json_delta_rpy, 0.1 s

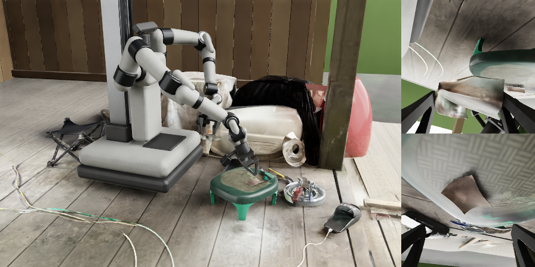R 550 -143 189, 37 16 -91, -48 87 -4, 89. L 288 32 258, 13 -64 -76, 82 50 -28, 66. Camera 853 -1665 912, -31 89 -34, 94 33 0

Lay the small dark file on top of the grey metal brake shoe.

{"right": {"position": {"x": 0.1, "y": 0.5, "z": -1.6}}, "left": {"grip": 0.56}}
